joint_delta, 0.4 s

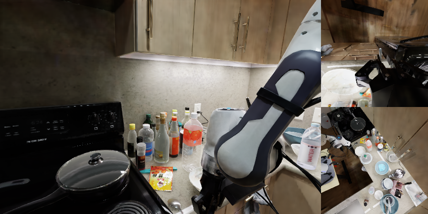R joints 6 22 11 -139 3 163 8, 472 169 62, 2 9 -100, -13 99 9, 32. Camera 172 475 490, 89 -42 -20, -42 -91 2

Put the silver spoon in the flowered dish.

R502511496504488500486500
